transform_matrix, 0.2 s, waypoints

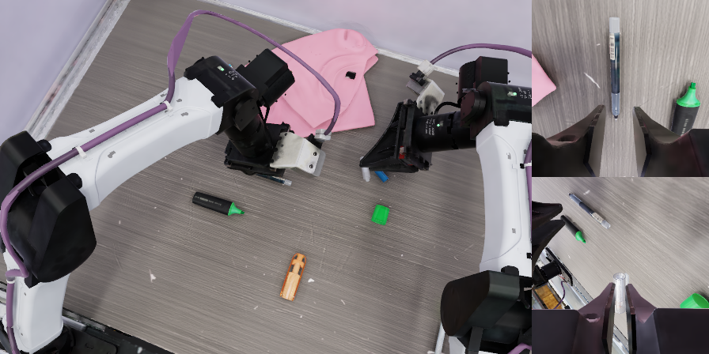R 457 -88 96, -5 73 -69, 15 -67 -72, 11. L 398 99 60, 1 -34 -94, -100 -3 0, 26. Camera 148 -16 740, 32 12 -94, 34 -94 -1
right matrix: 0.987 0.154 -0.053 0.457 0.143 -0.672 0.726 -0.088 0.076 -0.724 -0.685 0.096; gripper: 0.011
left matrix: 0.024 -1.000 0.013 0.398 -0.941 -0.027 -0.338 0.099 0.339 -0.004 -0.941 0.060; gripper: 0.026

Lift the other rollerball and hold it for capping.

right matrix: 0.986 0.155 -0.067 0.455 0.155 -0.669 0.727 -0.089 0.067 -0.727 -0.684 0.096; gripper: 0.000
left matrix: 0.024 -1.000 0.018 0.404 -0.940 -0.029 -0.340 0.095 0.341 -0.009 -0.940 0.032; gripper: 0.027
